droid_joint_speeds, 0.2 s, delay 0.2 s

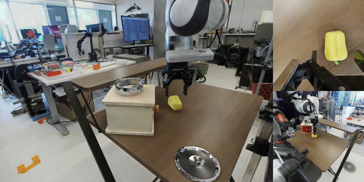R joints 25 48 -17 -104 20 148 37, 623 95 58, -2 -2 -100, 64 77 -2, 70. Camera 342 559 287, 69 -62 -37, -68 -73 -4

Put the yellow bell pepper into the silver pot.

[0.00, -0.01, -0.01, -0.01, 0.00, 0.00, 0.00, 0.21]
